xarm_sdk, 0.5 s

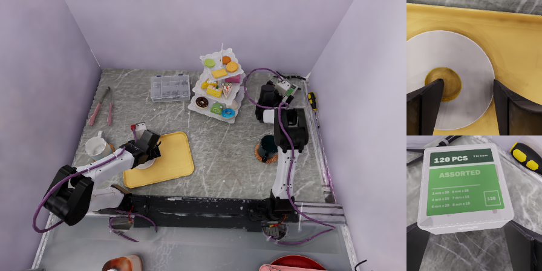R 556 -384 47, 70 -67 -24, -69 -73 0, 90. L 231 241 21, 57 20 -80, 35 -94 2, 60. Camera -161 -13 972, 46 1 -89, 4 -100 1
right.set_servo_cartesian([556.1, -383.7, 47.5, 179.6, -76.0, -43.1])
right.set_gripper_position(846)
left.set_servo_cartesian([231.4, 240.5, 20.9, 178.9, -36.8, 21.2])
left.set_gripper_position(568)

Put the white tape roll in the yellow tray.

right.set_servo_cartesian([515.8, -362.1, 78.3, 173.2, -69.0, -17.1])
right.set_gripper_position(705)
left.set_servo_cartesian([231.1, 208.3, 68.3, 167.5, -32.1, 25.6])
left.set_gripper_position(570)
